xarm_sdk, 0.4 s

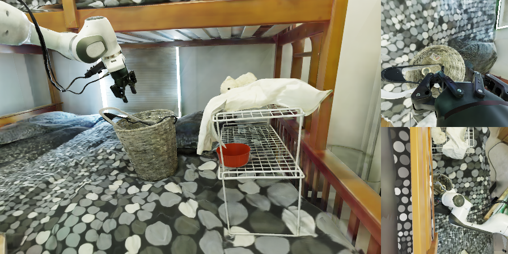R 617 497 354, 38 26 -89, 80 39 46, 65. Camera 231 -491 504, 57 77 -28, 80 -60 -2
arm.set_servo_cartesian([616.8, 497.4, 354.0, 152.6, -3.3, 117.5])
arm.set_gripper_position(631)

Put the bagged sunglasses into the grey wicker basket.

arm.set_servo_cartesian([616.3, 489.2, 349.5, 153.0, -1.8, 118.9])
arm.set_gripper_position(634)
